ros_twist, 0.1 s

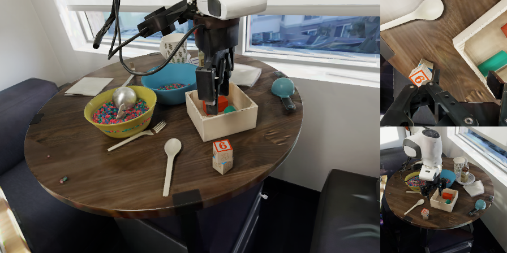R 541 -312 107, -1 0 -100, 93 38 -1, 69. Camera 237 -578 362, 51 60 -61, 71 -70 -10

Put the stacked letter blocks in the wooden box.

twist: {linear: {x: -0.064, y: -0.068, z: 0.002}, angular: {x: 0.00, y: 0.00, z: 0.65}}
gripper: {position: 0.069}
